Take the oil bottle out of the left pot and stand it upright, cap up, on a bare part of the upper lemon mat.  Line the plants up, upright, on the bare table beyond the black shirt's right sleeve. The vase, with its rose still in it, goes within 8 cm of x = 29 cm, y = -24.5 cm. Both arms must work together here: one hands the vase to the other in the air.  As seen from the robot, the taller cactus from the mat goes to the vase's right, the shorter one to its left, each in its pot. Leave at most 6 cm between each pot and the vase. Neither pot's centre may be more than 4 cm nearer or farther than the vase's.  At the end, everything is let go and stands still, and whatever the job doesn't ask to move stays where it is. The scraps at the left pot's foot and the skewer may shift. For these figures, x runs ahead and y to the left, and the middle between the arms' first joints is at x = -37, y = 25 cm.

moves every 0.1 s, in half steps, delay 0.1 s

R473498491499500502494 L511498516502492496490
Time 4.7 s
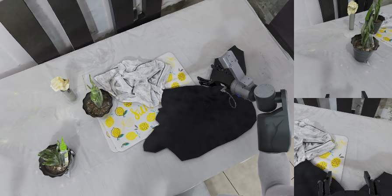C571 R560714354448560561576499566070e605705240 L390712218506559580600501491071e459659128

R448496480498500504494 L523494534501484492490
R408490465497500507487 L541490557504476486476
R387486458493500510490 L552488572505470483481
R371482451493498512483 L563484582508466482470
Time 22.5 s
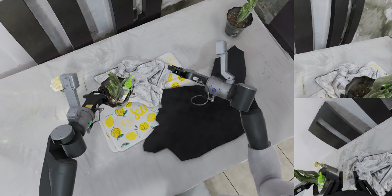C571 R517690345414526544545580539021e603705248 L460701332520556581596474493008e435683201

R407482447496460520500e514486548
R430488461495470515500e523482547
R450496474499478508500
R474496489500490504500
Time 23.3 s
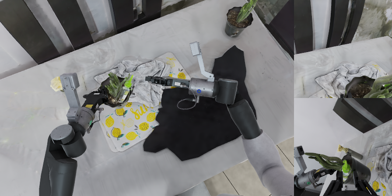C571 R501687335404515522524586545021e605702256 L460701332520556581596474493008e435683201

hold
hold
hold
R477504499503502499500
R451508496503506497500
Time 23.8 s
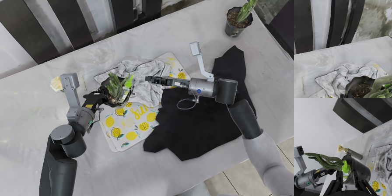C571 R500688336404516523526585546021e604702257 L460701332520556581596474493008e435683201

R434508496503504499500
R431506499504504502500e464504513
R443508506
R452508505
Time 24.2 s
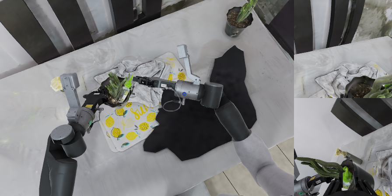C571 R488690336405517527528584547021e599703258 L460701332520556581596474493008e435683201

R473502506500498500478
R489498500500498500478
R498498499500500500488
R498500499500500500492
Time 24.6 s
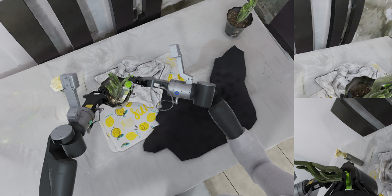C571 R485690337405517526528584547009e596703260 L460701332520556581596474493008e435683201

R499498497499500502492
R499500497499500502492
R507486509
R513474521
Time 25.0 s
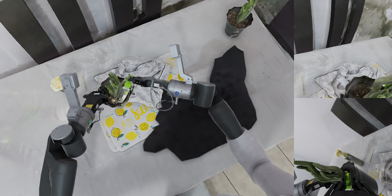C571 R485690336405516526527584546009e596703261 L460701332520556581596474493008e435683201

R521460537
R525456543
R530448552
R531444555
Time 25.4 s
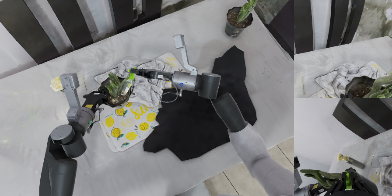C571 R489682343405517525527585546009e595700266 L460701332520556581596474493008e435683201

R529450549
R522458540e522472544
R512476523e522480529
R507492509
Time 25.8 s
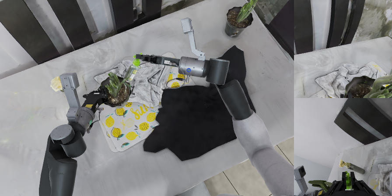C571 R493674351405516526527584547009e596697272 L460700332520555581596475493008e435683201

hold
hold
R502502494509498495492
R506504487517498490492
R510506476529496484492
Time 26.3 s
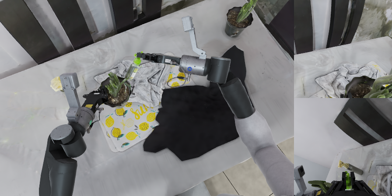C571 R493674350405518527530580552009e600695273 L460700332520555581596475493008e435683201

R513510471537494481492e559482504
R513512469540494478492e566478504
R514516467541494476492
R513514464542492479492
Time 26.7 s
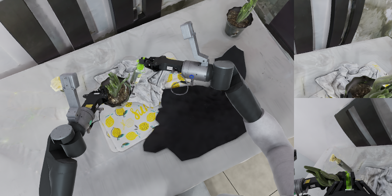C571 R496676345407524529538557573009e610692274 L460700332520555581596475493008e435683201

R513514464542494479492
R513516464541494476492
R512514462541492476492
R506522455542492479492
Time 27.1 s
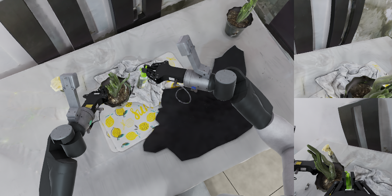C571 R498678338410529533541526587009e619688273 L460700332520555581596475493008e435683201

R500534444542494479492
R481562422527494483492
R467580410516496489492
R454592404507496494492e488538451
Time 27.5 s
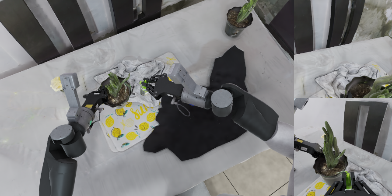C571 R496688326413531539541500591009e624687269 L460700332520555581596475493008e435683201

R451592402e477546447
R449594411
R452596418
R467590446
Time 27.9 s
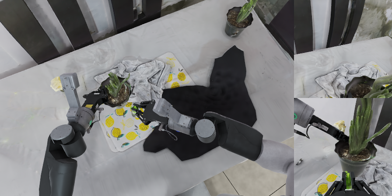C571 R486706310413530538540498592009e621694261 L460700332520555581596475493008e435683201

R480582472
R492560492
R496540494
R499516497
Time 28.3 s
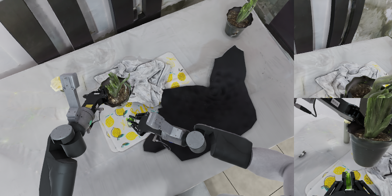C571 R484717307413531538539499592009e619696257 L460701332520555581596475493008e435683201

R499508497
hold
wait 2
R501500498499500502516
R500500500499500502516
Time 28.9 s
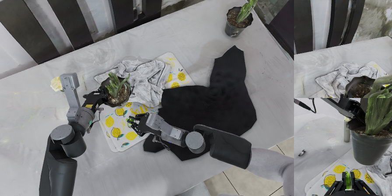C571 R483718306412531537539500592011e618697257 L460701332520555581596475493008e435683201

R500502500498500499513
hold
hold
R499496502
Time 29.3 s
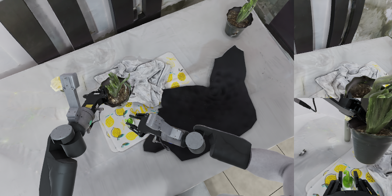C571 R483719306413531537539500592023e619697257 L460700332520555581596475493008e435683201

hold
R518482495
R536470487
R546454500494512498500
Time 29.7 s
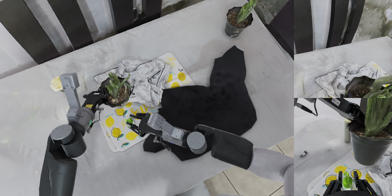C571 R486715305412531537539501592023e620696256 L460701332520555581596475493008e435683201

R546444515486524496500
R530432531482532497500
R519432541477536497500
R501434542478538499500
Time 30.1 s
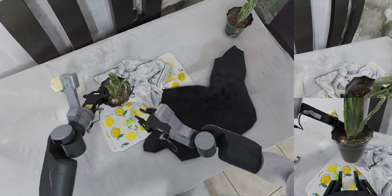C571 R494705311424541550558510581023e616699251 L460701332520555581596475493008e435683201

R493440543481540503500e366554457
R481450533481540505500e350544453
R478460532480542507500
R473466528481538505500
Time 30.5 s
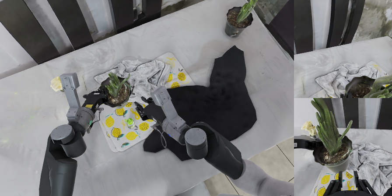C571 R493696320442549565580519557023e591706244 L460701332520555581596475493008e435683201

R474468526481536505500
R479472519485528504500e407486503
R482480512489520504500e445486522
R492488509497508501500
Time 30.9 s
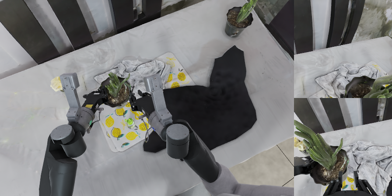C571 R490691324456555571590526536023e571706241 L460701332520555581596475493008e435683201

R493494501
hold
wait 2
R487514516
R477528534
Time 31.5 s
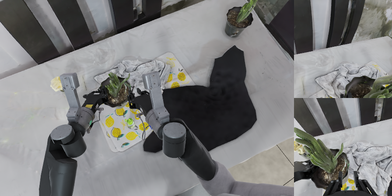C571 R488691325455555570589527536023e569705244 L460701332520555581596475493008e435683201

R477538544
R478540545e521494562
R483536539e524492560
R489528536502502494500
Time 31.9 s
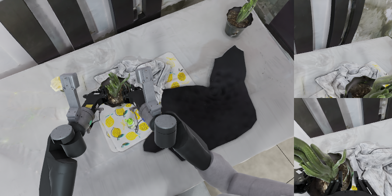C571 R483699333455555570589527536023e571704251 L460701332520555581596475493008e435683201

R492516518502500496476
R498506506501500498476
R499500502500500500487
R499500502500500500492
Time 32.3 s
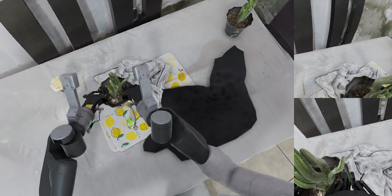C571 R482701335456556570590526536009e572704254 L460701332520556581596475493008e435683201

R500498500502500501492
R500498500502500501492
hold
hold
hold
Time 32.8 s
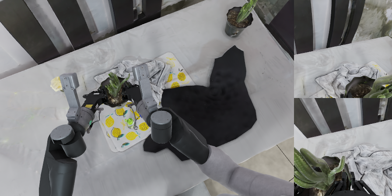C571 R482701335456556570590526536009e572704255 L460700332520555581596475493008e435683201

hold
L500500500500500500515
L500500500500500500515
L500502500500500500512
L498506499
L498506499
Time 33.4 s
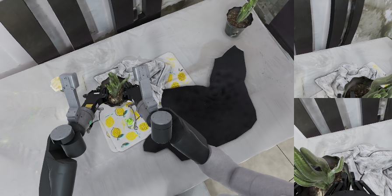C571 R482701335456556570590525536008e572704255 L460700332521555581596474493021e435683201

L498506499
L498506499
L495488482
L490472467
L482462451
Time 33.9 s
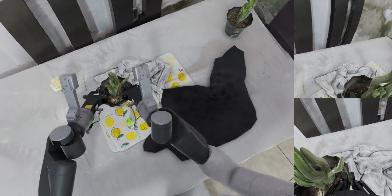C571 R482701335456556570590526536008e572704255 L459697329521555581596474493021e434683198

Re511496520 L477462442501498503500
R518486514500506500492e511494524 L451498437508486512540
R539470530501510498492 L429534437514478519540
R567466553500518500492 L418566443511474520529e497484405
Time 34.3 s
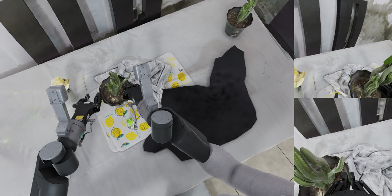C571 R486699337458556572591525533008e573703257 L450695318509550586598482500051e432681187

R582470568499524502492 L413566458508470521510
R596484581500532500492 L413558491507470520500
R599494584500534500492 L419550517505470519500
R601502585500534500492 L435536524503476514500
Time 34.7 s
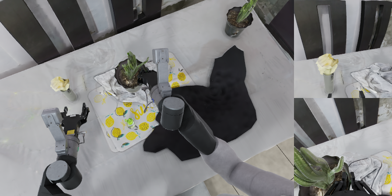C571 R501694350471556578595526517008e573702259 L433704315486545588598495518061e433680177

R602502586500534500492 L457522523503484508500
R602502586500534500492 L476508516502492505500
R602502587500534500492e492488523 L493502506
R602506586499534497492e488488523
